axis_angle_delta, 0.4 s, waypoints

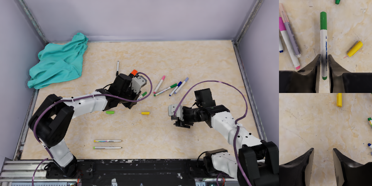R 207 -163 73, 15 76 -64, 97 -1 23, 38. L 317 25 53, 44 -51 -74, -74 -67 2, 12. Camera -156 -26 969, 49 2 -87, 0 -100 -3

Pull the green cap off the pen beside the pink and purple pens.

right gripper: 3.8
left position: -6.2 -4.0 5.0; rotation: -0.17 0.27 -0.95 27.0; gripper: 0.0
